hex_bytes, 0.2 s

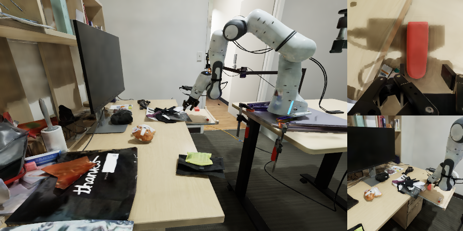R 115 417 1265, -33 88 33, 86 13 50, 62. Camera 397, 0 35 94, 100 0 0

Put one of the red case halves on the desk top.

8008008008008008004C0
